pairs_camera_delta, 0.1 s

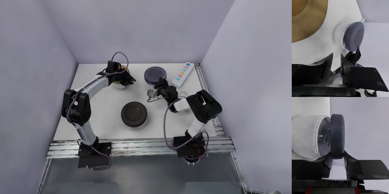R 104 -120 907, -49 -67 55, -7 -60 -80, 36. L -95 -115 889, 56 -11 82, 63 -60 -50, 29. Camera 857, 2 -51 -86

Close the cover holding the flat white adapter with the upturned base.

R: position x=+1 y=+4 z=+3 rotation rx=-0.6 ry=+0.4 rz=-0.3 grip=-36 | L: position x=+0 y=+0 z=+0 grip=+1
